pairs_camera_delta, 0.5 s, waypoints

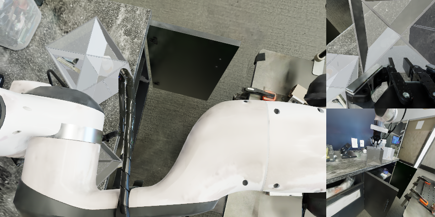R -250 75 674, -10 20 97, -75 62 -21, 27. Camera 1208, 0 -21 -98

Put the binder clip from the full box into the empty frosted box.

position x=+9 y=-61 z=-46 rotation rx=+1.5 ry=-4.2 rz=-11.1 grip=+1
